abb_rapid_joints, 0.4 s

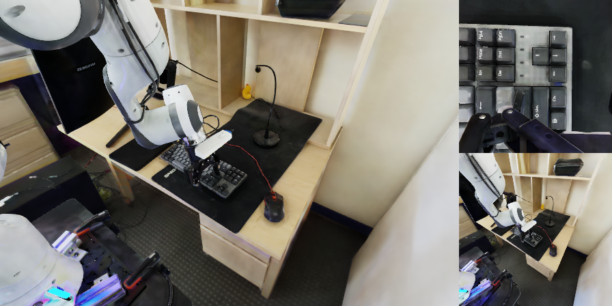R joints -35 26 28 -133 -60 143 -45, 485 -99 38, -2 -34 -94, -100 5 0, 88. Camera 67 -469 631, 64 44 -63, 57 -82 1
MoveAbsJ [-35.4,25.8,27.7,-133.1,-60.2,142.7,-45.0], vmax, fine, tool0;
g_MoveTo 88.4;

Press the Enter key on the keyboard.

MoveAbsJ [-35.1,26.5,27.1,-133.6,-62.2,143.3,-43.7], vmax, fine, tool0;
g_MoveTo 87.9;
